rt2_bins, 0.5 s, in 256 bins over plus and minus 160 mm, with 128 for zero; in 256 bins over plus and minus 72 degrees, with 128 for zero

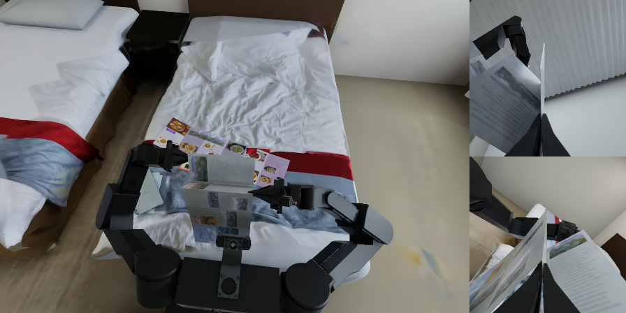R 245 -40 468, -2 100 -2, 80 3 59, 1. L 376 168 430, 1 -100 2, 94 1 34, 1. Camera -101 -2 1152, 57 3 -82, 9 -100 3

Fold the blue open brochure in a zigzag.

0 147 128 125 128 128 128 255 96 128 130 128 109 128 255
